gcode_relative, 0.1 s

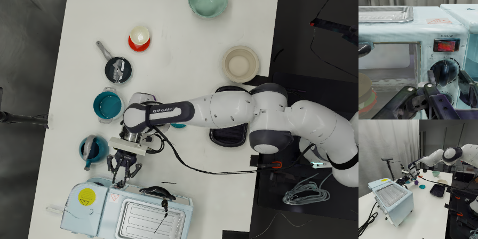R 776 235 143, 15 97 -17, 99 -15 1, 35. Camera 585 52 1378, 0 -6 -100, -99 -13 1

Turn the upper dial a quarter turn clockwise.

G91 G1 X-0.8 Y-0.7 Z-0.1 A0.3 B-0.4 C0.0 S0.3
